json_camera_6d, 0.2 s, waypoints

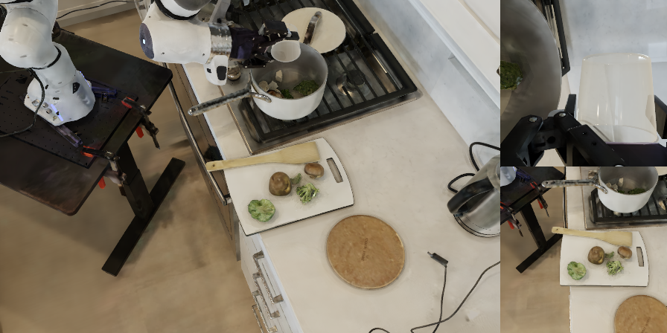R 91 -283 1109, 89 -9 45, 37 -44 -82, 65. Camera 1083, 0 -51 -86
{"arm": {"position": [0.091, -0.283, 1.109], "rotation": [-0.275, -0.894, 0.353, 0.373, -0.438, -0.818], "gripper": 0.065}}

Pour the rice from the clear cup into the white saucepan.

{"arm": {"position": [0.070, -0.261, 1.094], "rotation": [-0.368, -0.795, 0.482, 0.316, -0.595, -0.739], "gripper": 0.065}}
